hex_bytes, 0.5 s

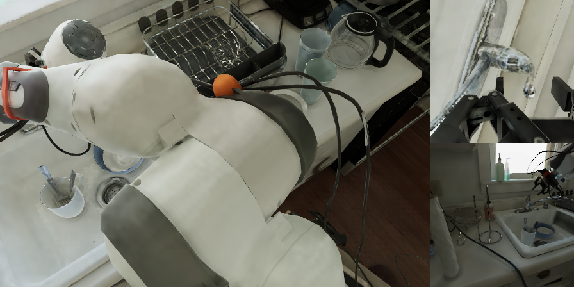R -411 632 496, -58 74 33, -65 -67 36, 55. Camera 816, 0 89 46, 100 0 0

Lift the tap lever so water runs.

801803800800800800580
